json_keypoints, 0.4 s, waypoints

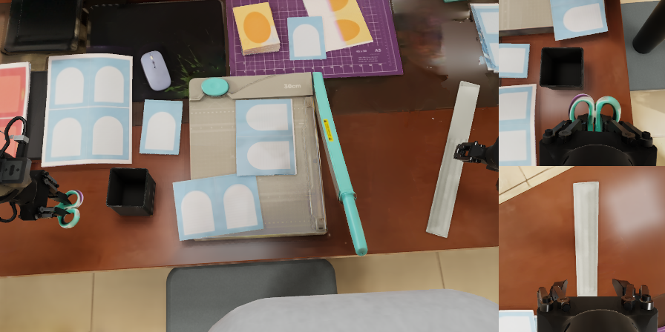R 409 -490 130, 24 -10 -96, 37 93 0, 71. L 334 362 184, -2 -22 -98, -100 7 1, 19. Camera 111 10 1088, 31 -2 -95, -5 -100 0
{"right": {"points": [379.6, -478.4, 245.4, 391.7, -532.6, 129.7, 425.6, -448.4, 129.4]}, "left": {"points": [337.0, 388.0, 301.3, 314.6, 363.4, 184.3, 353.8, 360.8, 184.0]}}

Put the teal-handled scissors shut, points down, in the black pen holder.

{"right": {"points": [379.5, -478.3, 245.4, 391.7, -532.5, 129.8, 425.5, -448.5, 129.5]}, "left": {"points": [362.7, 379.7, 333.4, 347.4, 321.0, 229.3, 367.4, 319.9, 228.9]}}
